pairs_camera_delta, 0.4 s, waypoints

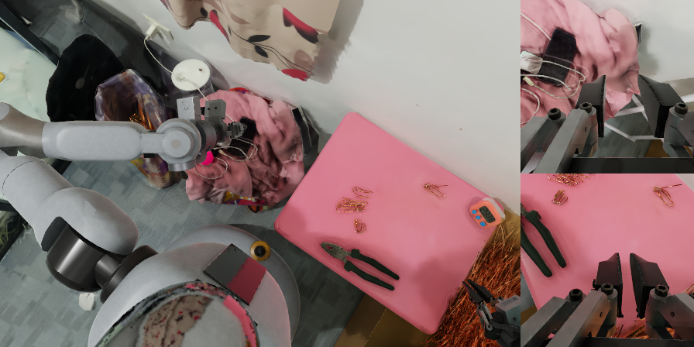R 447 238 850, -28 -51 81, 92 -39 7, 11. L -55 -124 1070, 40 -21 89, 90 -6 -42, 30. Camera 1669, 0 -17 -98

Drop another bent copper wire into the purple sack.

R: position x=+0 y=+0 z=+0 grip=+1 | L: position x=+139 y=+37 z=-58 rotation rx=+7.0 ry=+9.1 rz=+23.1 grip=+1
